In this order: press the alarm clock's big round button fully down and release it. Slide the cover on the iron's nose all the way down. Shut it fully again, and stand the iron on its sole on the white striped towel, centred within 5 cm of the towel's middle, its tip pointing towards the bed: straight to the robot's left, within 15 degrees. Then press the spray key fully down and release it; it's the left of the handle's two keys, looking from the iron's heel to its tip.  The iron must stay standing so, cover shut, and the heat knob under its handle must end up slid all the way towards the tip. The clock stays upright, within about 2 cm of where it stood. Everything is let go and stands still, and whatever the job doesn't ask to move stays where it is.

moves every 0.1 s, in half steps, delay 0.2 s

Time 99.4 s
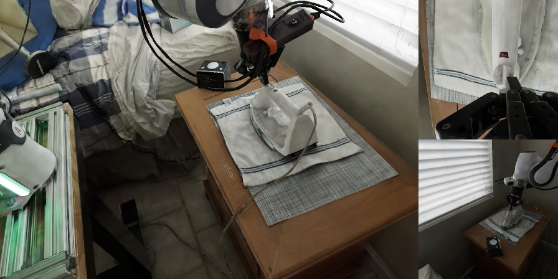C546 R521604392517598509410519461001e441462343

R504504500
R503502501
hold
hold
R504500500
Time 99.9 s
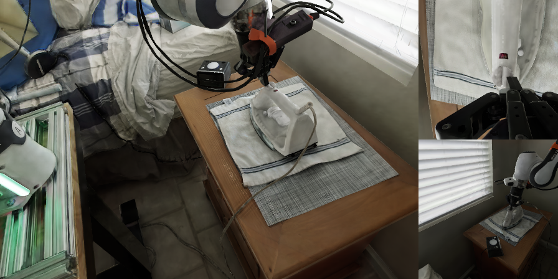C546 R521605391518598508410520461001e440462344

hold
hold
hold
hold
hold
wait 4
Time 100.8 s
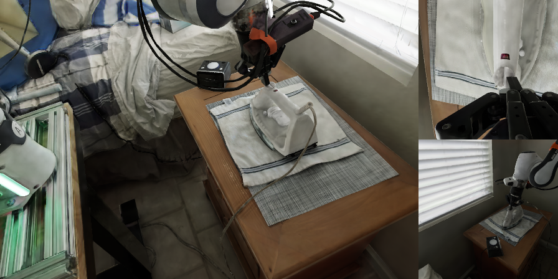C546 R522605391518598508410520461001e441462344

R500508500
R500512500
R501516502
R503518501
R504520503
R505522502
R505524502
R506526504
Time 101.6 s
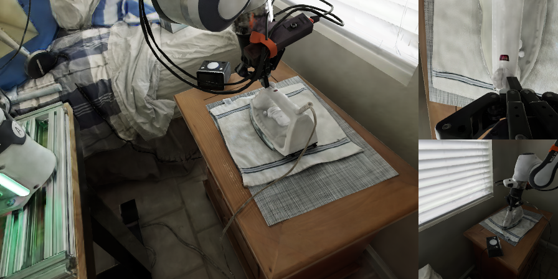C546 R522607391518598508410519461001e442463344

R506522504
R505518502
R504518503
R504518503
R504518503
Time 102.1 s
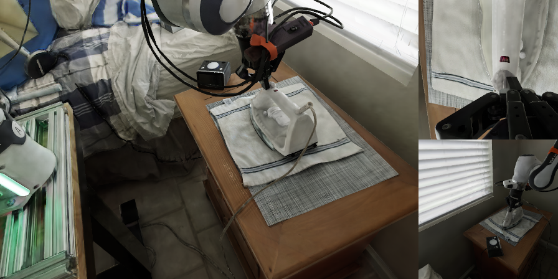C546 R522608392518598508410520461001e442464345

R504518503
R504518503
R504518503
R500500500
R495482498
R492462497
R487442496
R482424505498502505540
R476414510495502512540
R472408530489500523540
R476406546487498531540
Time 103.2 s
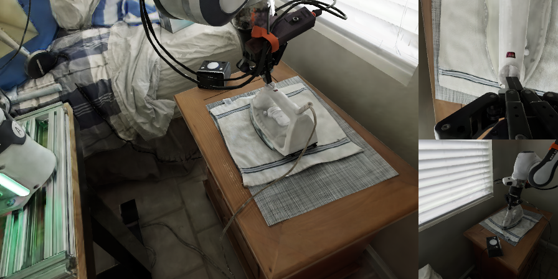C546 R523604393519598508410521461002e441463344

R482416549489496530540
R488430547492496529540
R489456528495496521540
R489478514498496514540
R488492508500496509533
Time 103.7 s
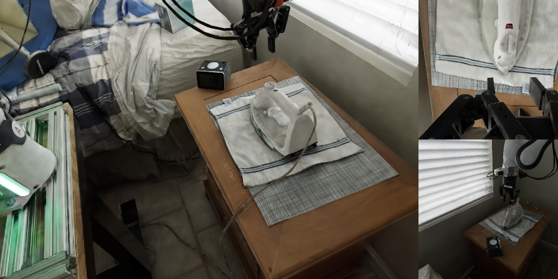C546 R521589401505600500408504462050e436459345

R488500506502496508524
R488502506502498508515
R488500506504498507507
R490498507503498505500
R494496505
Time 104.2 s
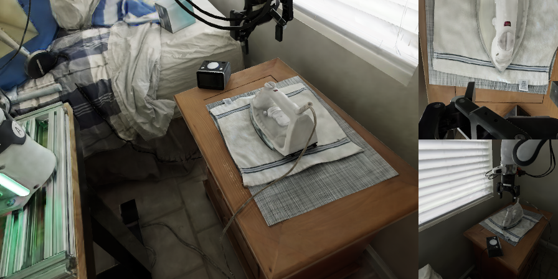C546 R521587401501600499408501461088e436459346

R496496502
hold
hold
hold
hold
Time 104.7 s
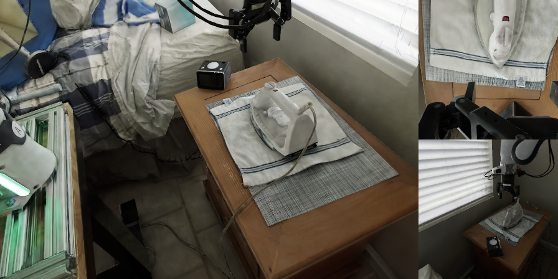C546 R520587402499600500408499460088e436459346

hold
hold
hold
hold
hold
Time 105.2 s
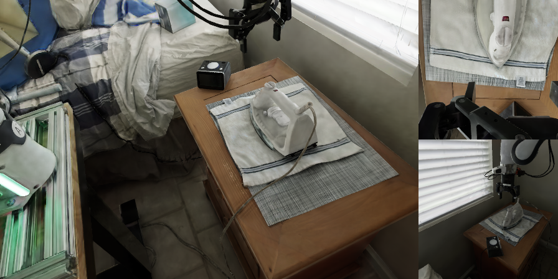C546 R520587402499600500408499460088e436459346

hold
hold
hold
hold
hold
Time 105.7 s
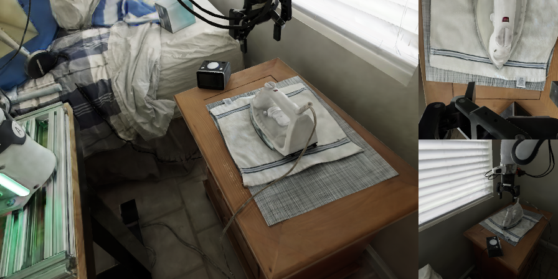C546 R520587402499600500408499461088e436459346

done
